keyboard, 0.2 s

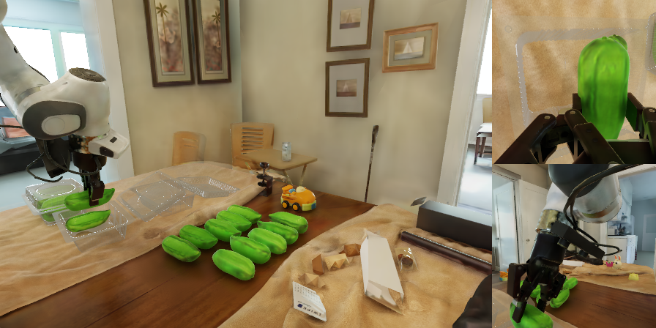R -421 296 778, -27 91 31, -58 -42 70, 47. Camera 435, 0 27 96, 100 2 0

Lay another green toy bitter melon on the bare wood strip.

> w1 x40
